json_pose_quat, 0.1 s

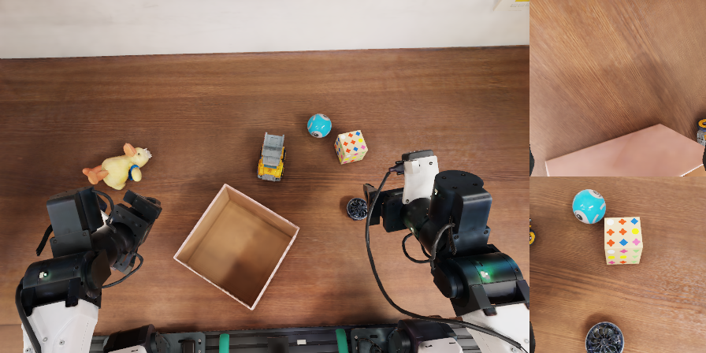R 277 -216 190, 76 11 -65, 16 -99 2, 93. L 234 251 143, 51 -12 -85, 70 -51 49, 93. Camera 68 27 788, 37 -1 -93, -4 -100 0
{"right": {"position": [0.277, -0.216, 0.190], "rotation": [0.023, -0.904, -0.076, -0.420], "gripper": 0.093}, "left": {"position": [0.234, 0.251, 0.143], "rotation": [0.181, 0.846, 0.459, 0.200], "gripper": 0.093}}

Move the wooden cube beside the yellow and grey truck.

{"right": {"position": [0.298, -0.214, 0.203], "rotation": [0.015, -0.914, -0.081, -0.398]}, "left": {"position": [0.244, 0.244, 0.151], "rotation": [0.211, 0.811, 0.530, 0.128]}}
